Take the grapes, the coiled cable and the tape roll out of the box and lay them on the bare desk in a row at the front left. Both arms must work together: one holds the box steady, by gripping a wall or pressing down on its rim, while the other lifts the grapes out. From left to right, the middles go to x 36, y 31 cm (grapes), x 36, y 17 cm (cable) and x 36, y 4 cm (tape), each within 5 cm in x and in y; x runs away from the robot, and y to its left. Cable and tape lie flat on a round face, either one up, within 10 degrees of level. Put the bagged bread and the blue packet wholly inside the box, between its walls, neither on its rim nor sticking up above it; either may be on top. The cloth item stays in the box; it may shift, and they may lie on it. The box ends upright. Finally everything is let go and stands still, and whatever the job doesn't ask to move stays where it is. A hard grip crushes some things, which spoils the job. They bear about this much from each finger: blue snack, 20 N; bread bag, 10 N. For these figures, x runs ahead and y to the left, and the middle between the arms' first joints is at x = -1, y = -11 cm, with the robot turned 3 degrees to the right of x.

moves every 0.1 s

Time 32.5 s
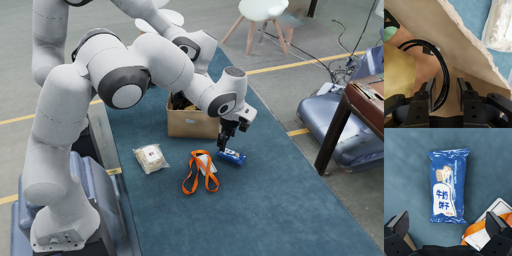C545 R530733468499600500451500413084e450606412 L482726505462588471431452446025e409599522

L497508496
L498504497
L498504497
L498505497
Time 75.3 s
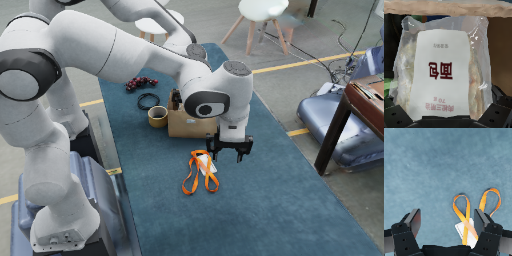C545 R523694416500600500400500509059e414587397 L493728517490596527401490501080e405597518

L500510501
L500507500
L500506501
L501506501
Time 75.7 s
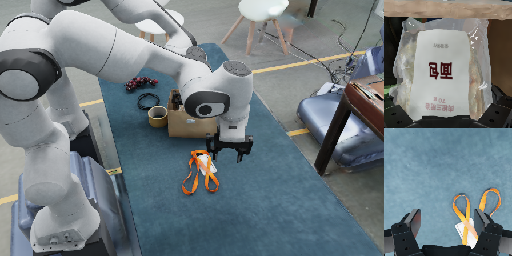C545 R523694416500600500400500509059e414587397 L493731517490596527401490501080e407598519

L501509502
L500508501
L501503501
hold
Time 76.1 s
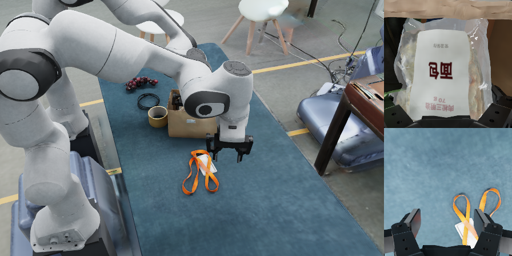C545 R523694416500600500400500509059e414587397 L493733517491596527401490501080e408598519

hold
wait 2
L499501500501500500505
L499501500501500500505
hold
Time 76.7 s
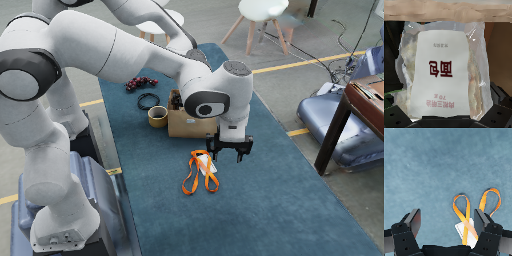C545 R523694416500600500400500509059e414587397 L493733517491596528401490501085e408598519

hold
hold
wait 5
L501492498
L502484495
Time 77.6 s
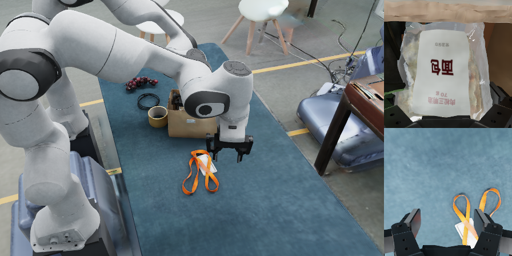C545 R523694416500600500400500509059e414587397 L494731517491596528400490501085e407598519

L502475493
L501473493
L501465496
L502457498
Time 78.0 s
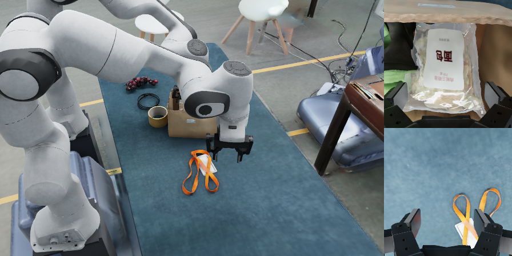C545 R523694416500600500400500509059e414587397 L495719515491596528400491501085e402595516

L502448499
L501448499
L500462499
L500472500
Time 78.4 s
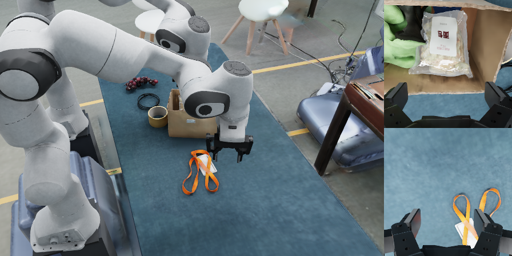C545 R523694416500600500400500509059e414587397 L496700514491596528400491501085e393591514

L499489500
L499497500
hold
hold
